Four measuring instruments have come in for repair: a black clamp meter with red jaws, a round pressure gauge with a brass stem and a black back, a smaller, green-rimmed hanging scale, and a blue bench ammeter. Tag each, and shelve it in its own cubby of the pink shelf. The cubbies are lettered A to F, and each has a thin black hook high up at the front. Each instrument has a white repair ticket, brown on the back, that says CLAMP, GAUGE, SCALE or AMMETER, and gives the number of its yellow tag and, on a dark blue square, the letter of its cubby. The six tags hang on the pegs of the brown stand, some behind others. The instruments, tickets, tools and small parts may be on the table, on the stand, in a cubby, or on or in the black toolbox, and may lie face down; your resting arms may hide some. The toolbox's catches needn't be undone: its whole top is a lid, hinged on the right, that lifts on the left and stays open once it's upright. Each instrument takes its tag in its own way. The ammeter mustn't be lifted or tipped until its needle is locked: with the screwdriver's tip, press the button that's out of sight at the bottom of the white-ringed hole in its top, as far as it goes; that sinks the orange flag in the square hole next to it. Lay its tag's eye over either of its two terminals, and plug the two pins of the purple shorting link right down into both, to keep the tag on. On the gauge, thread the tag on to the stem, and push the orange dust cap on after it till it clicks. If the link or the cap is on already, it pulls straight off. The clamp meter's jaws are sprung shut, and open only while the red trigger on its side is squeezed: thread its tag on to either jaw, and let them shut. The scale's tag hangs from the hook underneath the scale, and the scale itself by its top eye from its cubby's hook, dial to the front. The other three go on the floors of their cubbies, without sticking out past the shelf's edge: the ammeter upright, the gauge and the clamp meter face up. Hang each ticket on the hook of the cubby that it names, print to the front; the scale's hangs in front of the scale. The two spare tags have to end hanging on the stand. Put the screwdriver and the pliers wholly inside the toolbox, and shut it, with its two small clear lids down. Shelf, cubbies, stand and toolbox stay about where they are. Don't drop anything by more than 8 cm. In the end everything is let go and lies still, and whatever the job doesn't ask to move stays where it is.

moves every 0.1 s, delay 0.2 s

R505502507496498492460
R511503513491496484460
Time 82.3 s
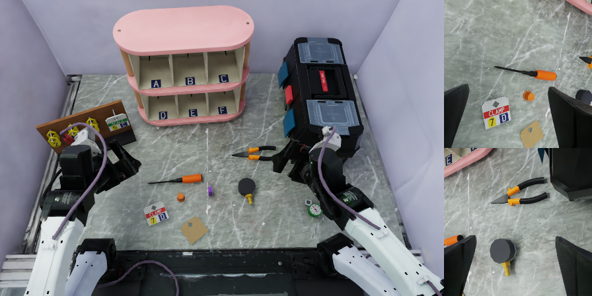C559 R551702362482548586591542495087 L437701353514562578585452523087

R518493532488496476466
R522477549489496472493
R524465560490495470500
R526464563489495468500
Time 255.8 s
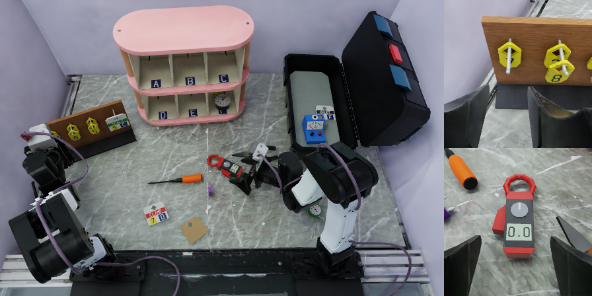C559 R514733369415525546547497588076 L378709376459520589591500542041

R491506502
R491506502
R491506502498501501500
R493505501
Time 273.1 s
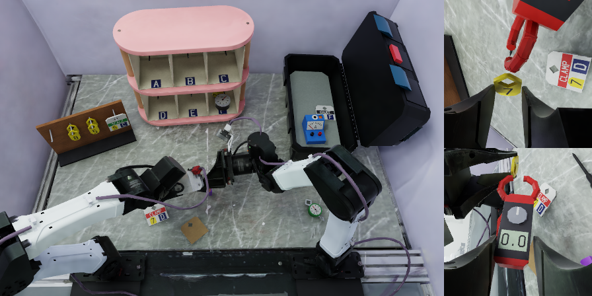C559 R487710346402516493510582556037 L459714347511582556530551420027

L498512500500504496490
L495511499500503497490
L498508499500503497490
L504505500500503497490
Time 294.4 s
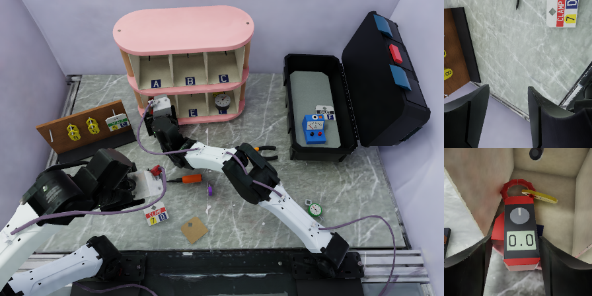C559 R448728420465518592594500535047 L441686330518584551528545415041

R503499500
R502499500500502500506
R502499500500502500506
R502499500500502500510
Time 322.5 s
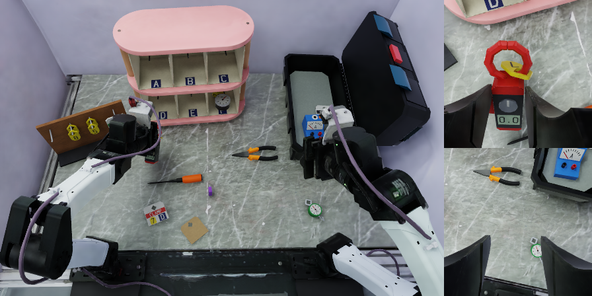C559 R559673348483559579598499522054 L450712383525562574596497471034

L489525464466530523490
L488523465467531522490
L490521471469530520490
L491519478472530518490
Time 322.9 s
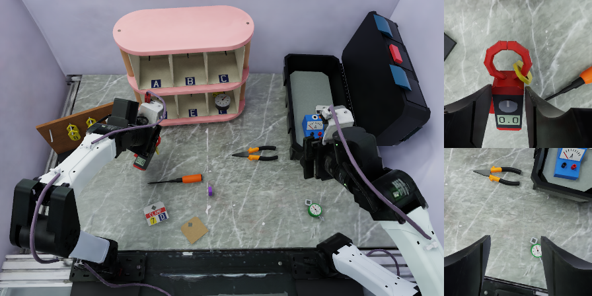C559 R559673348483559579598499522054 L448717378524585547585505448034

L493521485477523513490
L494523489481517510490
L496516487486511507490
L497506488491507504490
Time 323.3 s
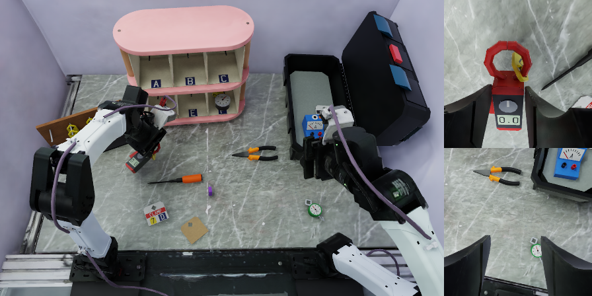C559 R559673348483559579598499522054 L445724378518596521571502430034

L498498488495505503490
L499495489497504502490
L499495490497504502490
L499495490497503502490
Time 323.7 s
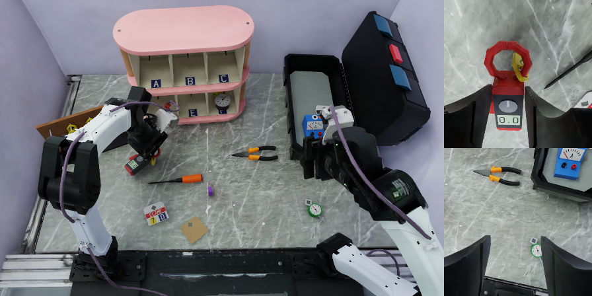C559 R559673348483559579598499522054 L445726377517597517570500428034

L499495491498503501490
L499496494
L500496496
L501496498
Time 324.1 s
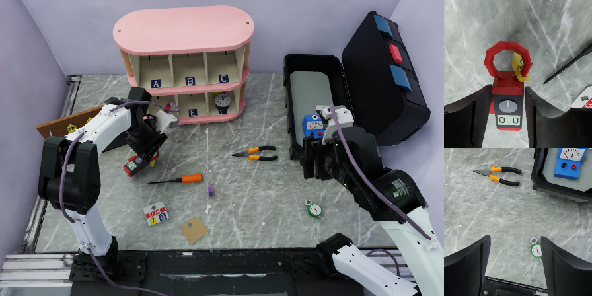C559 R559673348483559579598499522054 L444726375516598514568499427034

L501496499
L501497500
hold
hold
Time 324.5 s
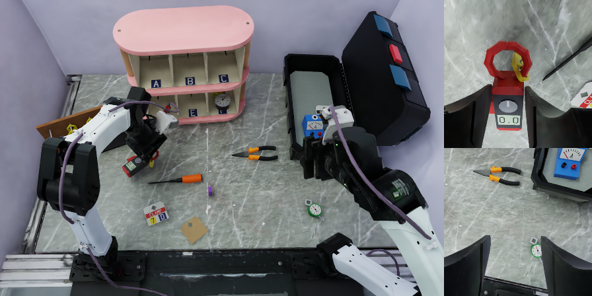C559 R559673348483559579598499522054 L444725375516598514567500426034

L501502500
L501502500
L501502500
L500502500
L500502500
L500502500
L500502500
L500502500
L500502500
L500502500
L500502500
L503506504
L507510508501500500490
L507514509
L506517508
L502517506
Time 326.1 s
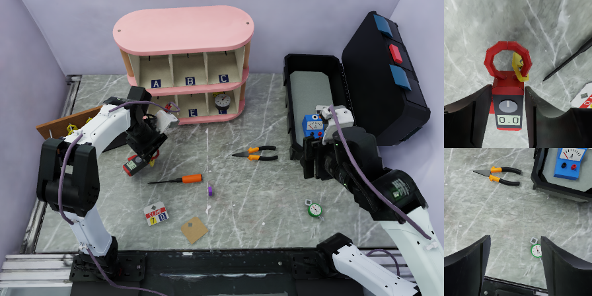C559 R559673348483559579598499522054 L445725376516597515567501425034

L498517503499499500490
L496515503
L494515503
L494514503
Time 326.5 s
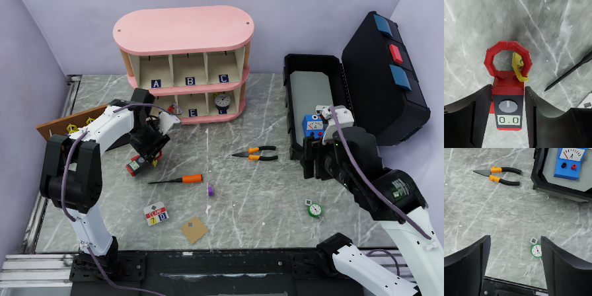C559 R559673348483559579598499522054 L446729377517597516566501425034

L492514504
L491514504
L491514504
L491514504
